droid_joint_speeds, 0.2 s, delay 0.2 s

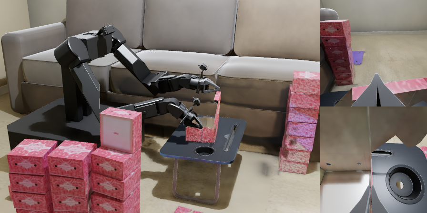R joints -35 6 36 -74 -19 -27 46, 616 -76 334, 82 8 -57, 10 -100 0, 2. L joints 48 -2 -46 73 21 40 -29, 668 29 500, 99 -5 -13, -5 -100 1, 0. Camera 992 -1665 1029, -32 88 -34, 94 34 0

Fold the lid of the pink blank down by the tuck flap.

[0.00, 0.00, 0.00, 0.00, 0.00, 0.00, 0.00, 1.00, -0.02, 0.02, 0.01, -0.06, 0.01, -0.02, 0.07, 1.00]
